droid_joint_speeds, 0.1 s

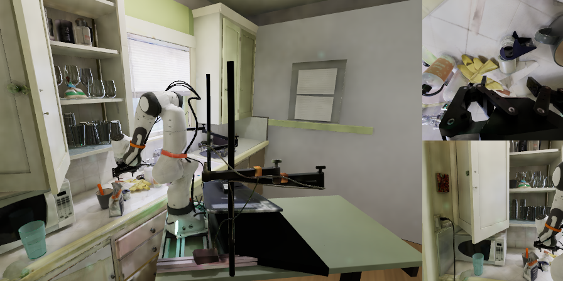R joints -46 -1 2 -147 -49 162 67, 373 -359 146, 8 -43 -90, 92 39 -10, 84. Camera -94 1001 715, -7 -97 -23, -100 8 0

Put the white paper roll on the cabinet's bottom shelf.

[-0.08, 0.24, 0.02, 0.13, 0.27, 0.10, -0.35, 0.04]
